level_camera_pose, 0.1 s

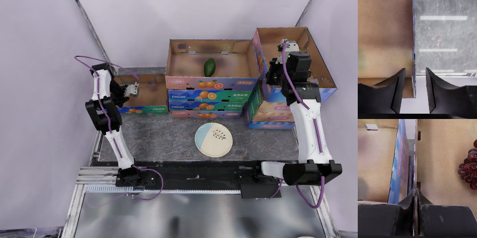R 359 592 545, 3 44 90, 100 0 -3, 3. L -359 822 577, 26 97 -1, 0 -1 -100, 36. Camera 955, -4 87 49, 100 5 0
R590648386503544590600500497003 L410706394526597499500499400036

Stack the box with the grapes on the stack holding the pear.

R590648386503543590600500497030
